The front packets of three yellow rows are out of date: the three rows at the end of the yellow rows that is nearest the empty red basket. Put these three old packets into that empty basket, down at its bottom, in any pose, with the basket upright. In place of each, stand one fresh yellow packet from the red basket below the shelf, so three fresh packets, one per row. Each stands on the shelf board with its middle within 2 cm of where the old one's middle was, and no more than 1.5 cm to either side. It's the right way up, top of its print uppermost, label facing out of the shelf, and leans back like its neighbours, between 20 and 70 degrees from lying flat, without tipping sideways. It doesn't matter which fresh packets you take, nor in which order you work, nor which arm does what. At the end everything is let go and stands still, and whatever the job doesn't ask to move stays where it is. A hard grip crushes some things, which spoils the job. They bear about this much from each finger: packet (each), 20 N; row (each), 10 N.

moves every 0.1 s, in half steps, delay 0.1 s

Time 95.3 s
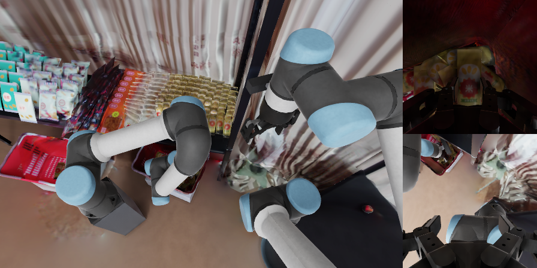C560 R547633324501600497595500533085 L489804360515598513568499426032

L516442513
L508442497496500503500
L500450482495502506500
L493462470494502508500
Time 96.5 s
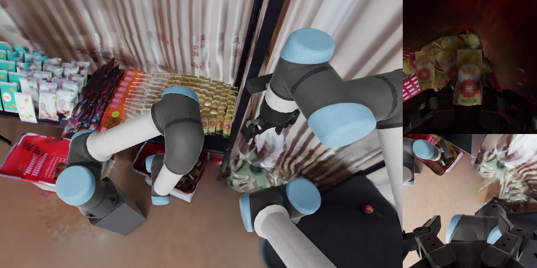C560 R547633324501600497595500533085 L487792351504600506567502425032

L455338482513492518500
L452326503519492512500
L460366509516494508500
L454366520518494504500
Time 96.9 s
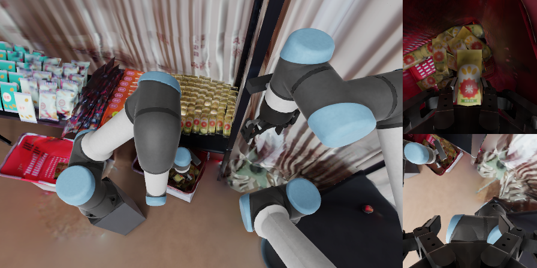C560 R547633324501600497595500533085 L482774348496599510568510428032

L447366529520492501500
L436356542522490496500
L426348550526490493500
L419348564526488488500
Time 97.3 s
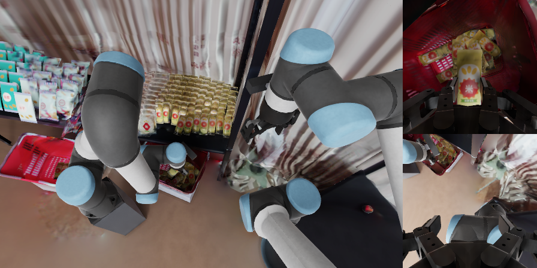C560 R547633324501600497595500533085 L476758351494598518571516431032

L436386551521490490500
L432388560522488487500
L440390575526486479500
L443382592530484472500
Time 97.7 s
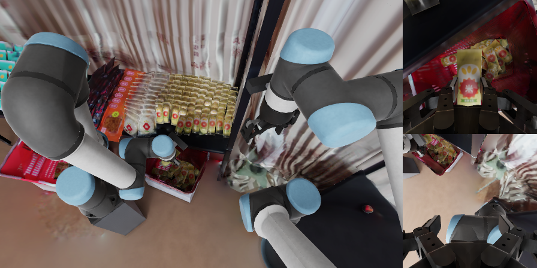C560 R547633324501600497595500533085 L468742358498596527574519436032

L459376614531482464500
L472374627532480458500
L486376639534478454500
L493404608527482464500
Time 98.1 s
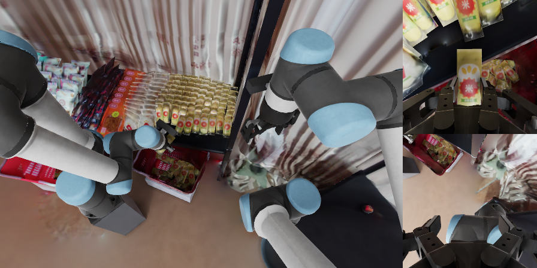C560 R547633324501600497595500533085 L463727370509592539581516444032

L499406614527482464500
L499416600524484470500
L501420597523486471500
L499438573519490480500
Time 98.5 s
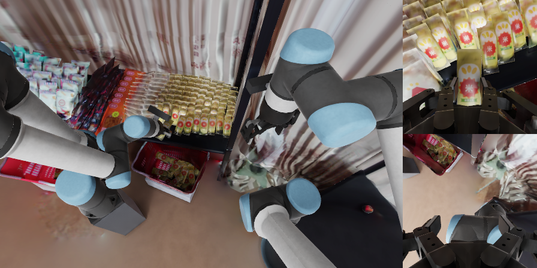C560 R547633324501600497595500533085 L463716384519585549587509452032

L500458549513494487500
L499476529508496493500
L499488515504498496500
L500494509
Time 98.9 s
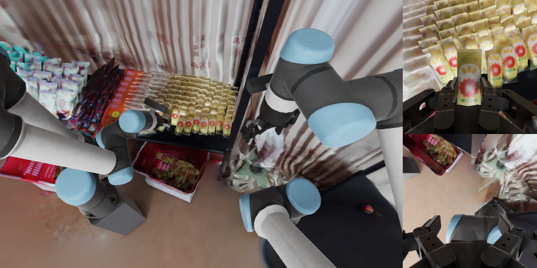C560 R547633324501600497595500533085 L463711390523580555589506455032

L500496504
L500498504
hold
hold
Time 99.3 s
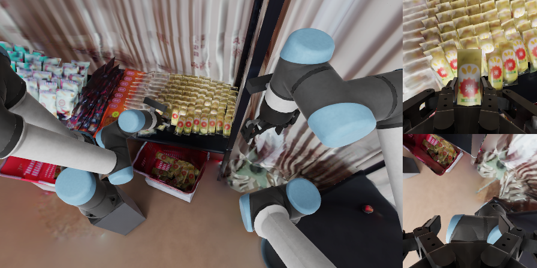C560 R547633324501600497595500533085 L463710391523580556589505455032

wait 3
L502504501
L505514512503494499500
L508528524504488496500
L512546539508482493500
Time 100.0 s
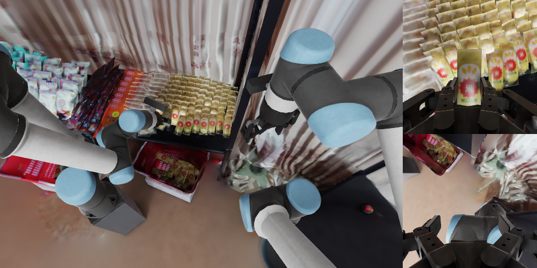C560 R547633324501600497595500533085 L463710392523579556590505456032

L509560549510476489500
L504572555511474487500
L497576555511474487500
L492572547510476489500
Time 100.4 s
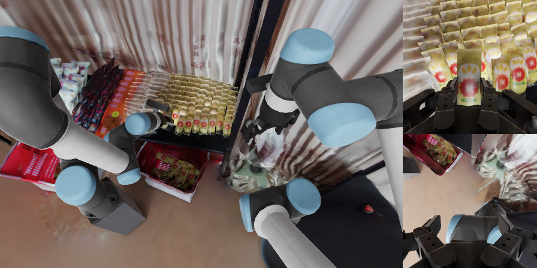C560 R547633324501600497595500533085 L465717397521576561593504464032

L491560536509480491500
L493540523505486494500
L494524513504492497500
L496512507
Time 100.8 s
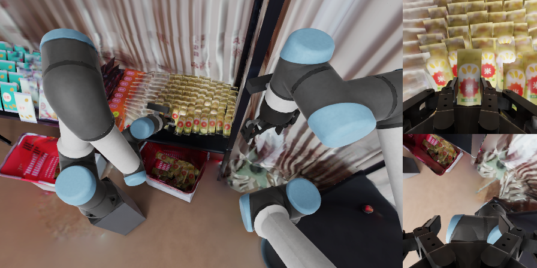C560 R547633324501600497595500533085 L464724402518573566596501472032

L498506504
hold
hold
hold
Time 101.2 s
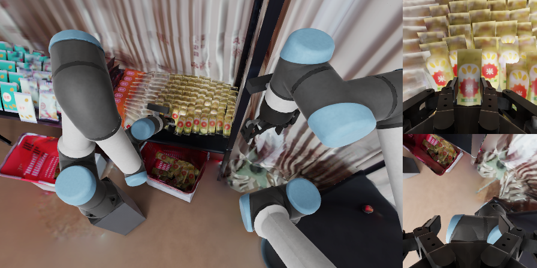C560 R547633324501600497595500533085 L464725403518573566596501473032

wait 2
L498500499498500499505
L498498499498500499505
L499498497500500500505
L501498498500500500505
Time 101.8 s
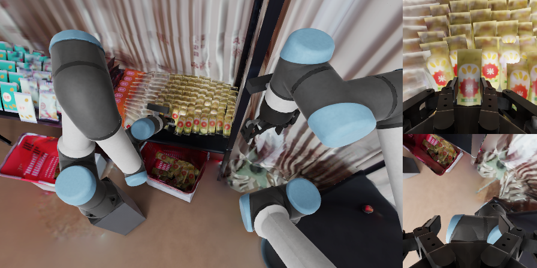C560 R547633324501600497595500533085 L463726403517573566596501473033

L497478483
L492460467
L498436445495500502500
L506418429488500505500
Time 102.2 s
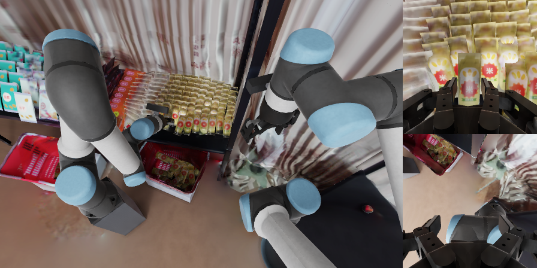C560 R547633324501600497595500533085 L463724402517573566596501474037

L520414425480504513512
L529414425473508518512
L529416429472516524512
L526416430475524528512
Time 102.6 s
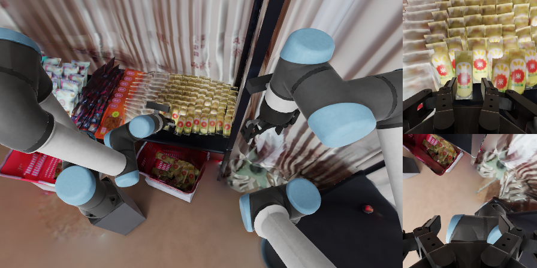C560 R547633324501600497595500533085 L465714393515578560596503472040

L519424440481528524506
L511432447487528522500
L507452463493522514500
L504470478496514509500
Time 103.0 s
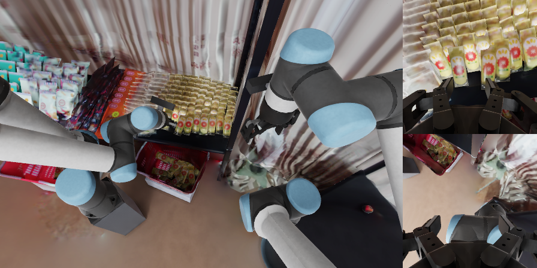C560 R547633324501600497595500533085 L467705386512585552592510463049

L504482487497508505500
L504490493
L504494496
L504496497
